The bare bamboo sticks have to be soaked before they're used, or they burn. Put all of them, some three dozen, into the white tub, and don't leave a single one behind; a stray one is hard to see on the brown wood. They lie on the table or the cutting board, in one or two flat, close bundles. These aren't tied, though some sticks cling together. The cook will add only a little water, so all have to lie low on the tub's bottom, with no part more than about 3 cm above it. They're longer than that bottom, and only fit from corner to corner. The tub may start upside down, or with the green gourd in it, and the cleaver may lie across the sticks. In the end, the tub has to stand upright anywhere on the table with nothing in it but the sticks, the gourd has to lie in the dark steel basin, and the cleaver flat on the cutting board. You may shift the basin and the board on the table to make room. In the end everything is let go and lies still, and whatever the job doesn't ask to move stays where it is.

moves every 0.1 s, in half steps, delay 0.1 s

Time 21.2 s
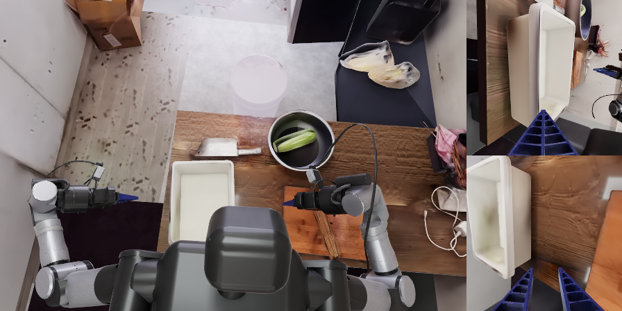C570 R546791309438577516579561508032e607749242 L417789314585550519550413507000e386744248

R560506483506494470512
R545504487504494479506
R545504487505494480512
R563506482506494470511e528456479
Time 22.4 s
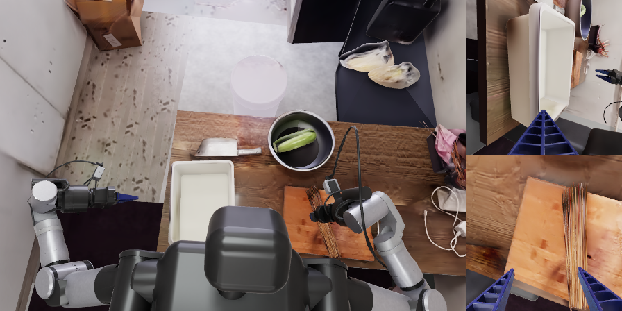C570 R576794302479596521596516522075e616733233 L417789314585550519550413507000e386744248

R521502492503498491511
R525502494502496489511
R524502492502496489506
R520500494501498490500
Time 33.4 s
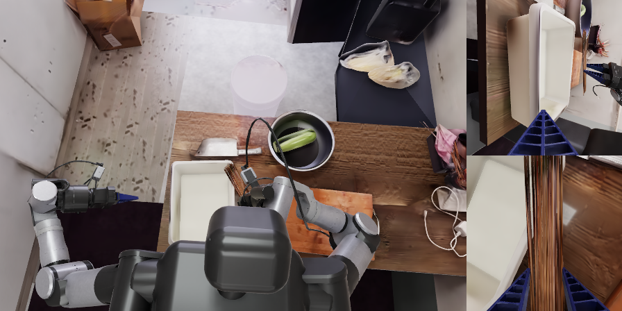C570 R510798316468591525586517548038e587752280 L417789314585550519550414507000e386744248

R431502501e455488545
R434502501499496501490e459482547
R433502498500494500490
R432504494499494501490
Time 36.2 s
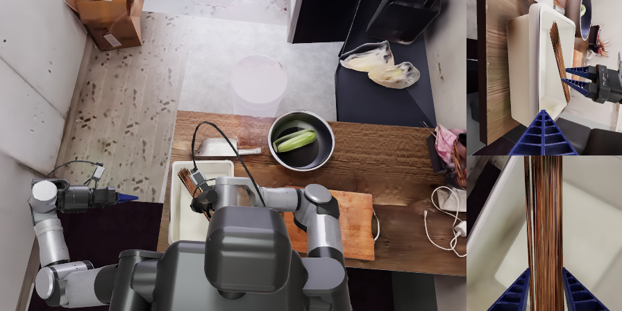C570 R471806314464591520581520555038e557747298 L417789314585550519550414507000e386744248

R500560500510500490490
R501552493505498489490
R501548496505498489490
R500552503510500487490
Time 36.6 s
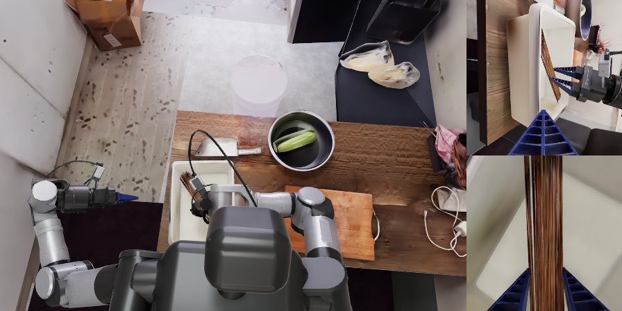C570 R471816314470592525582511557038e554749296 L417789314585550519550414507000e386744248

R501550499508500488490e472500498
R500532497504500493490e482494505
R503524503505500494490
R499524501
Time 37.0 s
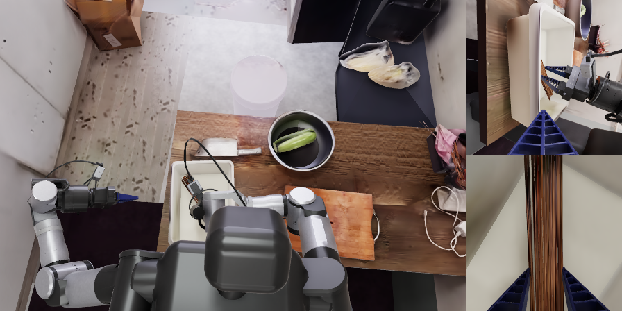C570 R471824315477593529582503557038e550750296 L417789314585550519550414507000e386744248

R500524497501500496490
R500520497
R499510499
R500510500
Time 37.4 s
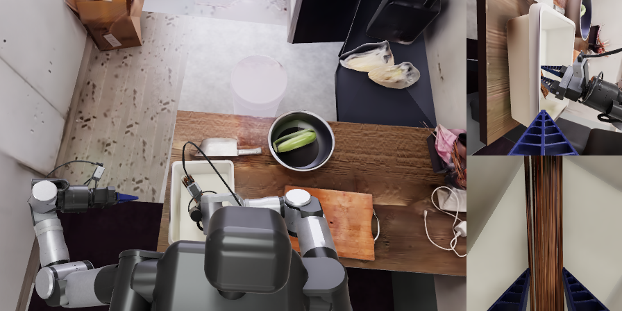C570 R471828315479593531582500557038e548751295 L417789314585550519550414507000e386744248

R499512499
R500514497e496494504
R499514499e495494506
R499510501
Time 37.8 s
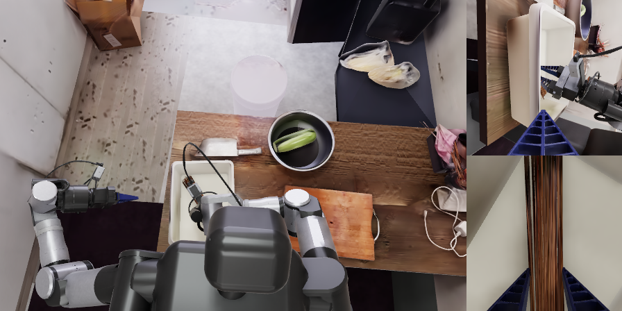C570 R471831314479593530582500557038e547750295 L417789314585550519550414507000e386744248

R500506500
hold
hold
hold
R499500499500500500522
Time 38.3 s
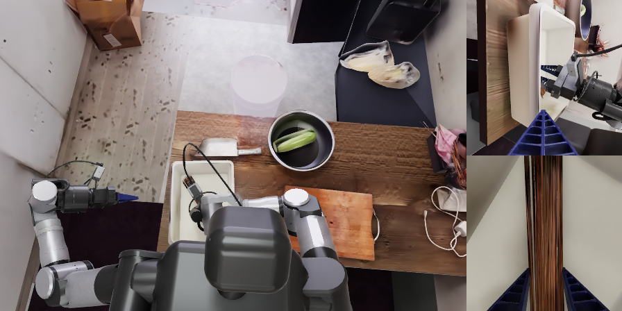C570 R471832315479593531582500557038e547750295 L417789314585550519550414507000e386744248

R499500499500500500522
R499500499500500500518
hold
hold
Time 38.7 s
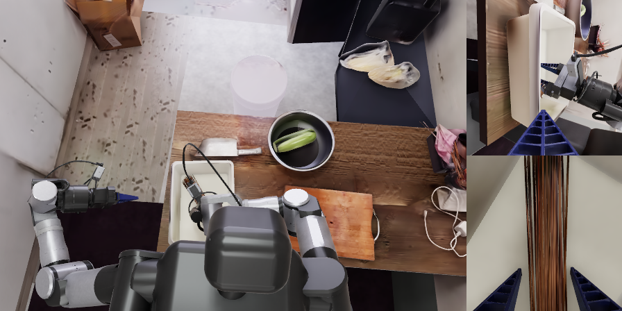C570 R471832315479593531582500557058e547750295 L417789314585550519550414507000e386744248

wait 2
R500470500
R500440500
R497410509495496511500
R500396511489494520500
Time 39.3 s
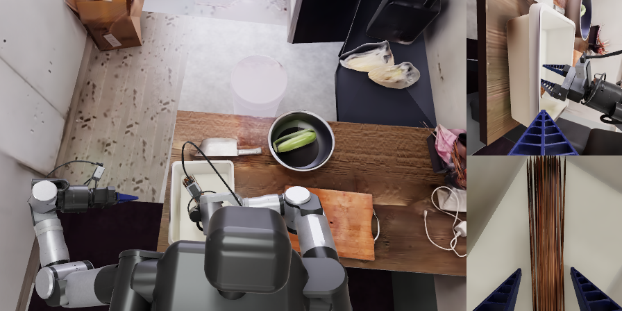C570 R471824314478593529582502557059e549748297 L417789314585550519550414507000e386744248

R508390524489494520500
R509390525489490517500
R520394540493486513516
R524398547495482511516
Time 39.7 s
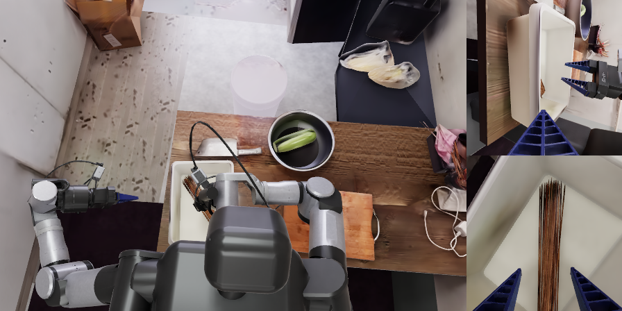C570 R474803317465592518577517562062e560740302 L417789314585550519550414507000e386744248

R514440532499490507508
R502480516
hold
hold
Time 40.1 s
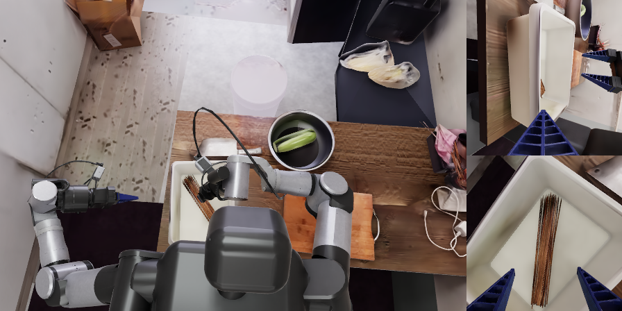C570 R477793323461591515572520566074e566734305 L417789314585550519550414507000e386744248

R518500522503492500500
R537502546506484497500
R549504559507486496500
R546502557507486498500
R547500558507486498500
